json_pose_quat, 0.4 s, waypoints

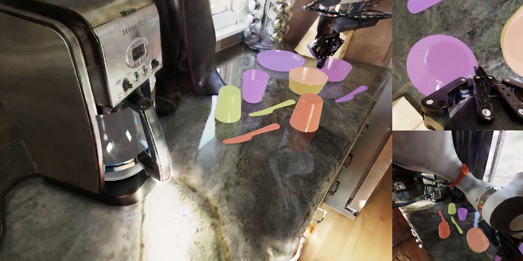R 507 -401 59, -5 -7 -100, 51 86 -8, 3. Camera 256 542 424, 52 -60 -60, -75 -67 1
{"arm": {"position": [0.507, -0.401, 0.059], "rotation": [0.013, -0.263, -0.964, 0.039], "gripper": 0.003}}

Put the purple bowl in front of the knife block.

{"arm": {"position": [0.508, -0.405, 0.053], "rotation": [0.008, -0.257, -0.966, 0.038], "gripper": 0.000}}
